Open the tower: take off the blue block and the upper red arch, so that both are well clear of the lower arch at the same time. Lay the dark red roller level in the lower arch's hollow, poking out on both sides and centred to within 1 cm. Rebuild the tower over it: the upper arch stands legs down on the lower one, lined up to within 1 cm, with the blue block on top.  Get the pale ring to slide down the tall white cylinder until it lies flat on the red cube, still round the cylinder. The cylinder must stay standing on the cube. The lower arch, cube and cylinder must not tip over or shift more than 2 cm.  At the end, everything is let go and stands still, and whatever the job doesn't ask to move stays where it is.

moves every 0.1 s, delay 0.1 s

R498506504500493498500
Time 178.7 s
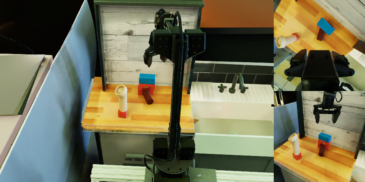C540 R513631444484598509418492443056

R497511510501485496500
R494521514500474494500
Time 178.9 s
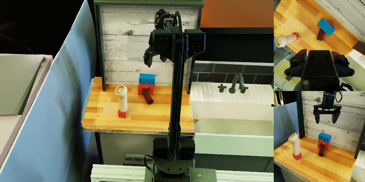C540 R513632444484598508421493439056

R491528518500466492500
R490532519500463492500
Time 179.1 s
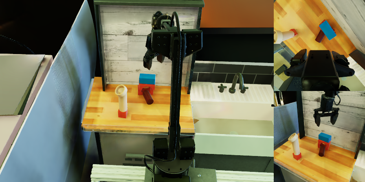C540 R511636447487599505436495423056

R489534521500461492500
R491530519500466492500
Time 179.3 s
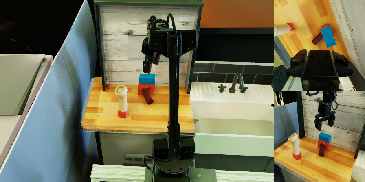C540 R509642450491600502460498408056

R492525516500472493500
R495518511500480495500
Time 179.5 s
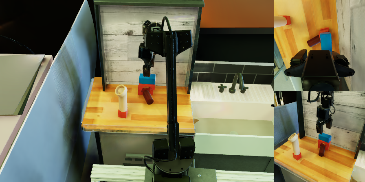C540 R508648453495600499482498402056

R496512509501487497500
R498506507502493498500
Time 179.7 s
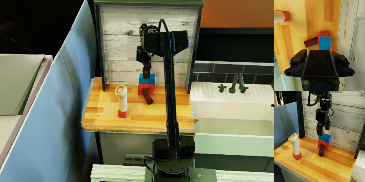C540 R507651455497600498494498400056

R500502505502497498500
R501500504
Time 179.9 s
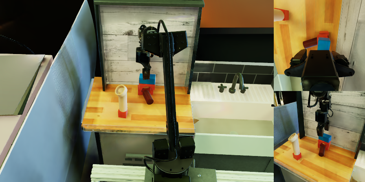C540 R506652455498600498497498400056

R501500504
R501500503
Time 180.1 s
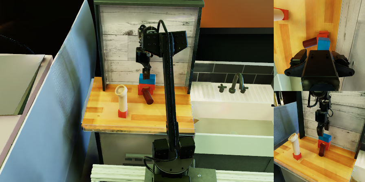C540 R506652455498600498498498400056

R501500503
R500500502
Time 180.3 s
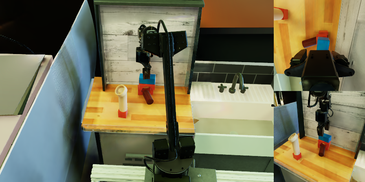C540 R506652456498600499498499400056

hold
hold
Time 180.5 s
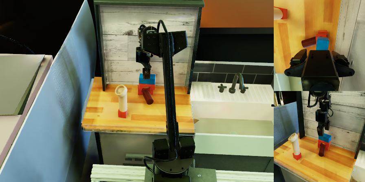C540 R506652456499600499499499400056

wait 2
R502511499499502500500
R505520498498504501500
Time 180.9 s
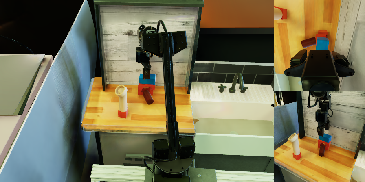C540 R506652456499600500499500400056

R504528497498503501500
R503531497
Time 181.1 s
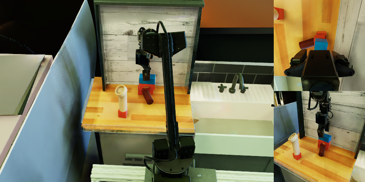C540 R506656457499600501499501400056

R502525496
R502517496
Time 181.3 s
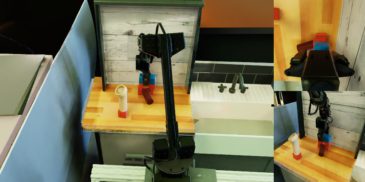C540 R506663456499600500499500400056

R502508498498502500461
R503503498499502500461
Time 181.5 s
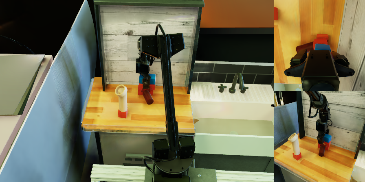C540 R506665456499600500499500400044

R502501498499502501474
R502502498499502501488
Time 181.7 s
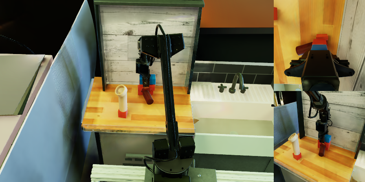C540 R506665457499600500499500400030

R502502498499501500488
R502501498499501500488
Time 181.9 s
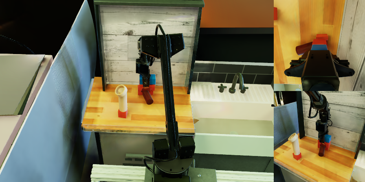C540 R506665457499600500499500400030

R501501498
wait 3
R500486501
R500472503501500500490
R502465497501503500490
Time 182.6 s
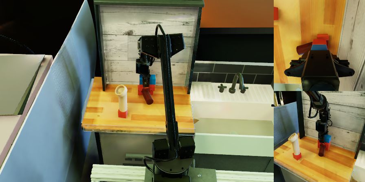C540 R506664456499600498499498400030

R503461493502505500490
R506479478503514500490
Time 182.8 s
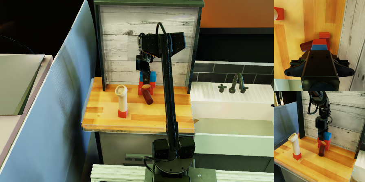C540 R507658455499600498497498400030

R508501464503523501490
R511513455502527501490
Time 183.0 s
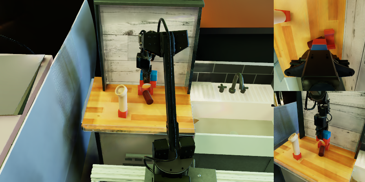C540 R508656448499600498483498401030

R513515452502529501490
R511513458501525501490
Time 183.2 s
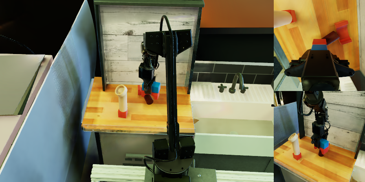C540 R510662435499600499458498409030

R510510465501520500490
R507506478502514500490
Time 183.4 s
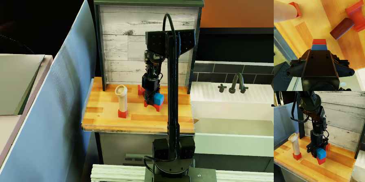C540 R512665429499600498448497415030

R506503485502510500490
R503499496502506500490
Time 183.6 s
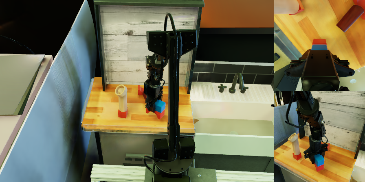C540 R513667424499600498440498420030

R502496502
R501495504
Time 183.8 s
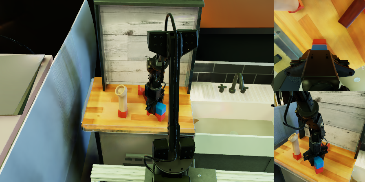C540 R513667423499600498438498421030

R501496503
R501496504
R501496504
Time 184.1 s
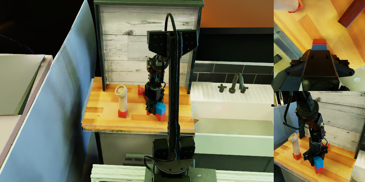C540 R513667423499600498438498421030

R501497503
hold
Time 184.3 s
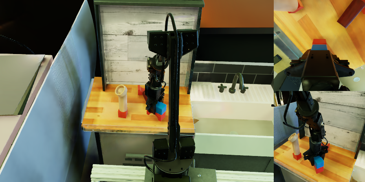C540 R514667423499600499438498422030

hold
hold
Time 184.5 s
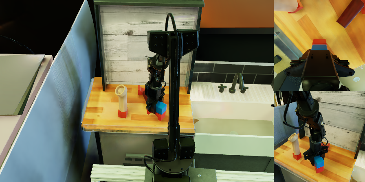C540 R514666423499600499438498422030

hold
R500508500500499500490
R500516499499498500490
R500516500
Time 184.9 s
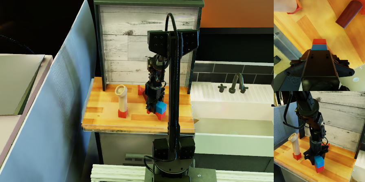C540 R514667424499600500438499422030

R500514498
R499510500
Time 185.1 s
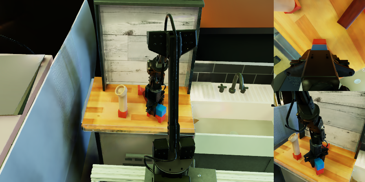C540 R514670424499600499438499422030

R499509499
R500505500500499500519
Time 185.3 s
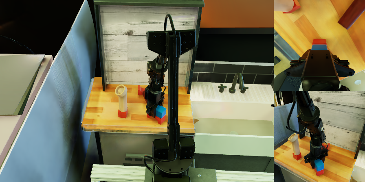C540 R514672423499600499438499422030

R499503500500499500519
R499503499500499500514
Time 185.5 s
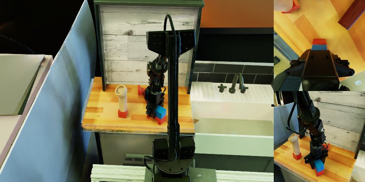C540 R514672423499600499438499422039

R500503499
R500502499
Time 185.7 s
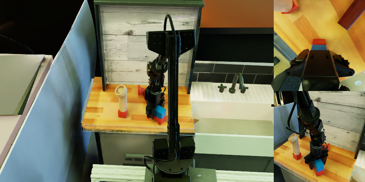C540 R514672424499600500438499422046

R499502499
R499502499
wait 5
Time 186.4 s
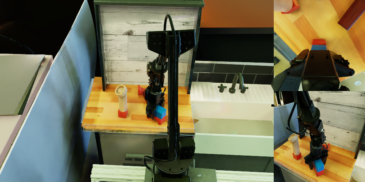C540 R514672424499600500438499422046

R500490500
R500479501
R500467503
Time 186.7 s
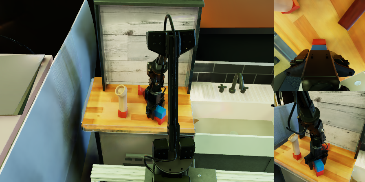C540 R514670423499600498438498422046

R500460506503501500500
R497473513503509499500
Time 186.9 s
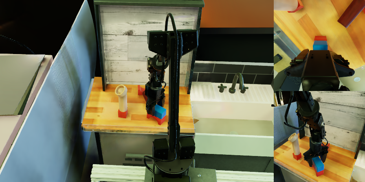C540 R514663424498600499438498422046

R494488517500517499500
R493504524499524500500
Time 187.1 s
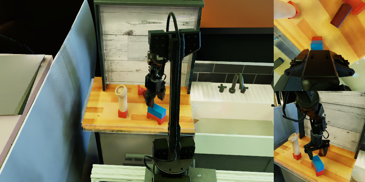C540 R513660428498600501427499431046

R493516529499530500500
R492518526498527499500
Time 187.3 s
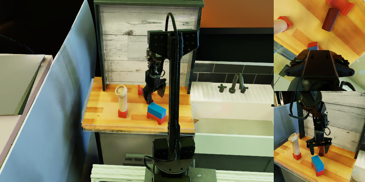C540 R513661433498600501417499445046

R492515521498522499500
R494511514499516500500
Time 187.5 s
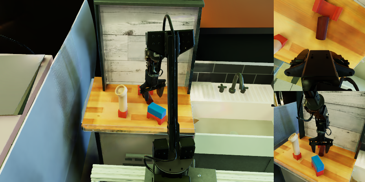C540 R512665438498600501407499463046

R496508510499510500500
R497503505499505499500
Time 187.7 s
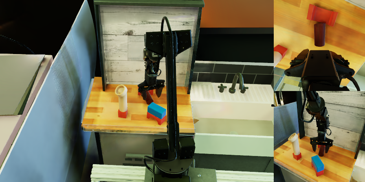C540 R511667441499600501404499472046

hold
R498498500
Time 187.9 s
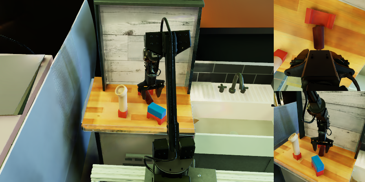C540 R511668442499600500403499475046

R498498500
R498498500
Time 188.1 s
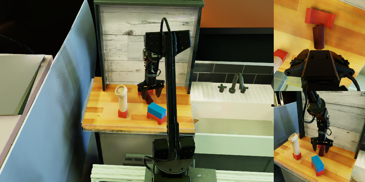C540 R510668442499600500403499476046

R498499499
hold
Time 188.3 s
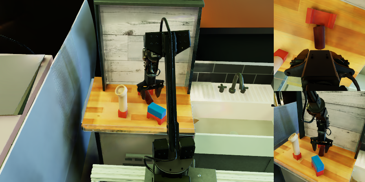C540 R510667442499600500403499475046

hold
hold
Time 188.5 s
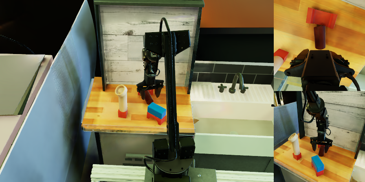C540 R510667442499600500403499475046

R501506503501499500500
R502514504502498500500
R502521502
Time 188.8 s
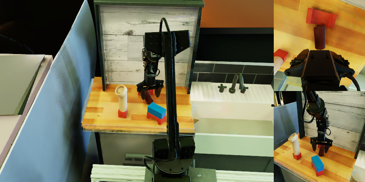C540 R510668442499600500403499475046

R501523501
R501519500
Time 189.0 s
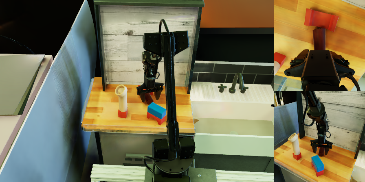C540 R510672442499600500403499475046

R501513500
R501506501501500501470
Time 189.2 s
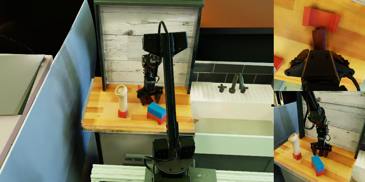C540 R510676442499600500403499475046

R501502501501500501470
R501501501501500500481
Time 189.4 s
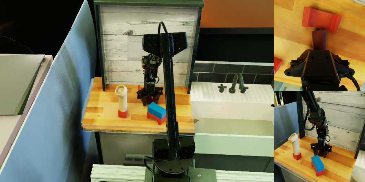C540 R510676442499600500403499475028

R502501501501500500490
R501501501501500500490
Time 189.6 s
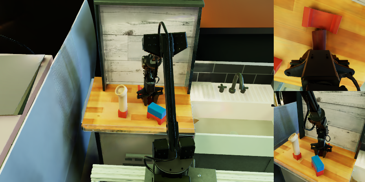C540 R510676442499600500403499475028

R501502501501500500490
hold
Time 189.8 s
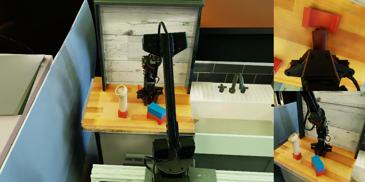C540 R510676443499600501403499475028

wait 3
R501488497499500500490
R500475493
R495469506500509500490
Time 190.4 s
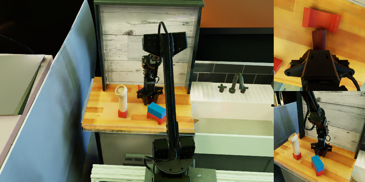C540 R510675443499600501403499475028

R490467519501518500490
R489484520500516500490
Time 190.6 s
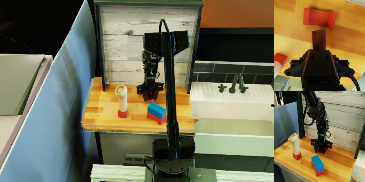C540 R509668445499600500401499488028

R489498514499512500490
R494502505498507500490
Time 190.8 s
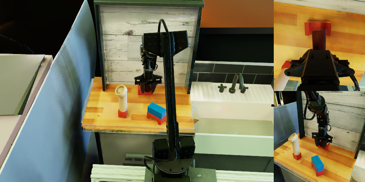C540 R508666449499600502400499495028

R497503499
R499499499
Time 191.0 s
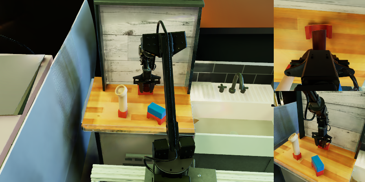C540 R507667449499600501400499499028

R498498499
R498499498
